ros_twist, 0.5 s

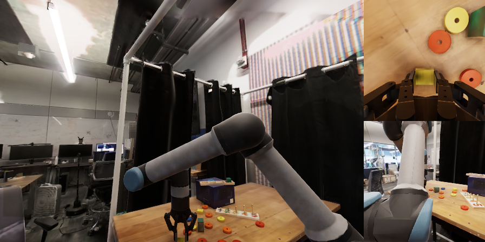R 452 252 23, 0 0 -100, -44 -90 0, 29. Camera -135 505 392, 90 -41 14, -41 -91 -2

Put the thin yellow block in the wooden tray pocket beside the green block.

twist: {linear: {x: 0.008, y: -0.012, z: 0.046}, angular: {x: 0.00, y: 0.00, z: 0.00}}
gripper: {position: 0.000}
